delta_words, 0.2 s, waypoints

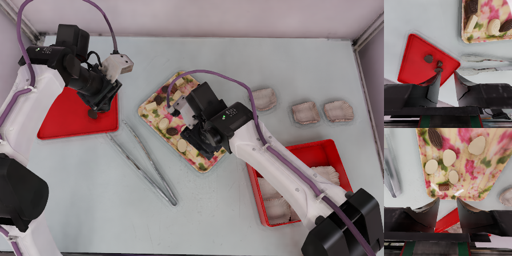R 50 679 190, -21 96 20, 63 -3 77, 46. L -255 658 307, 24 95 20, 67 -1 -74, 33. Camera 750, 0 94 33, 100 0 0

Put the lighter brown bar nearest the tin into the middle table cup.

R left 9 near 8 tipnear 2 ccw 2 open 1 L right 8 up 2 away 7 tipaway 1 ccw 2 close 1
